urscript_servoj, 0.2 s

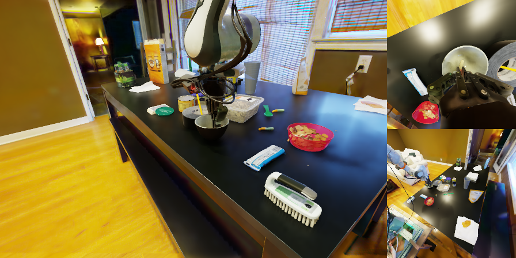R joints 36 40 -23 -117 25 150 107, 568 108 46, -2 -3 -100, 93 -37 -1, 11. Camera 154 506 322, 73 -53 -44, -61 -79 -6
servoj([0.6213, 0.6936, -0.4041, -2.0338, 0.4399, 2.6250, 1.8667])
rq_move(223)

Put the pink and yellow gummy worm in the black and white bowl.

servoj([0.5873, 0.7153, -0.3595, -2.0184, 0.4797, 2.6658, 1.8367])
rq_move(255)
